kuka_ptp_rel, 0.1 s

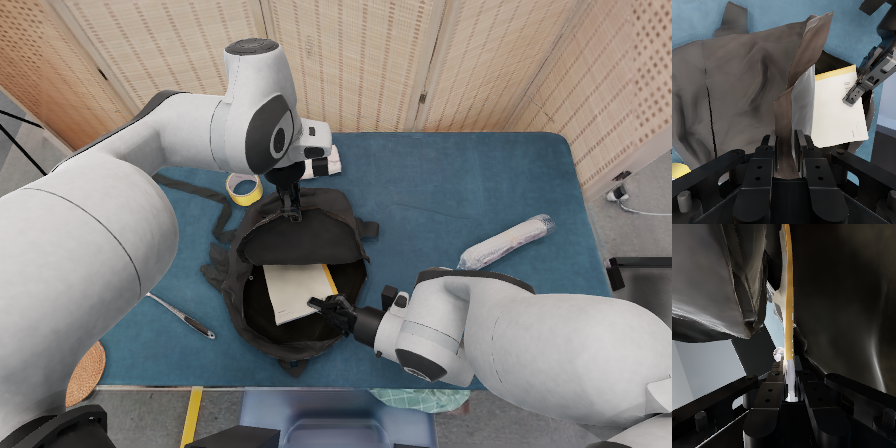R joints -12 19 32 -153 125 122 -113, 370 69 101, 30 90 -30, -40 -17 -90, 5. L joints -5 10 -6 -112 -7 110 27, 525 123 243, -22 -9 -97, -96 -16 24, 15. Camera 216 2 888, 41 5 -91, 10 -99 -1

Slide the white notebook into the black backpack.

R: PTP_REL {A1 0.09, A2 -0.01, A3 -0.04, A4 0.04, A5 0.08, A6 0.01, A7 0.03}
R: GRIP(0.3)
L: GRIP(0.0)
